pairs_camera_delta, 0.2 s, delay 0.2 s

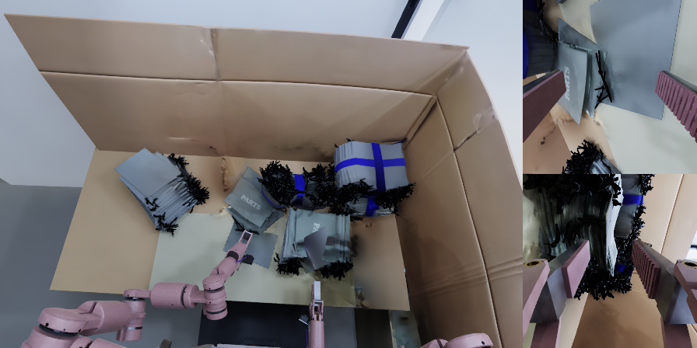R 183 379 1091, 8 -87 48, 0 -48 -88, 41. L -53 257 1185, 23 -10 97, -35 92 18, 81. Camera 1264, 1 -44 -90

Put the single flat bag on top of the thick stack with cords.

R: position x=+0 y=+0 z=+0 grip=+1 | L: position x=+3 y=-5 z=+13 rotation rx=+0.2 ry=+0.2 rz=+0.1 grip=-52
